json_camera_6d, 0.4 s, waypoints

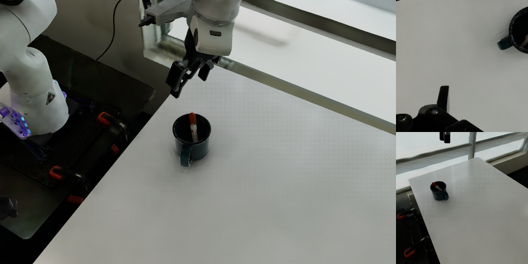R -21 -98 1113, -26 60 76, 64 -48 60, 87. Camera 1214, 0 -59 -81
{"arm": {"position": [-0.021, -0.098, 1.113], "rotation": [-0.719, -0.645, 0.260, 0.645, -0.478, 0.596], "gripper": 0.087}}

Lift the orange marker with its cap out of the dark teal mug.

{"arm": {"position": [-0.008, -0.049, 1.293], "rotation": [-0.322, -0.885, 0.337, 0.939, -0.253, 0.231], "gripper": 0.087}}
